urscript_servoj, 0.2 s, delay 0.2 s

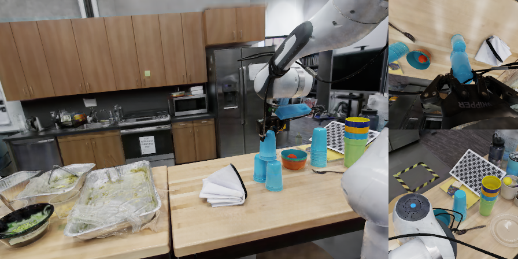R joints 4 -13 -13 -141 3 144 -17, 512 -66 214, 26 3 -96, -11 99 0, 55. Camera -206 426 506, 94 -23 -26, -26 -96 -10
servoj([0.0765, -0.2253, -0.2238, -2.4644, 0.0540, 2.5054, -0.3050])
rq_move(96)

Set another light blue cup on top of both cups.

servoj([0.0811, -0.2093, -0.2301, -2.4543, 0.0731, 2.5082, -0.3280])
rq_move(212)
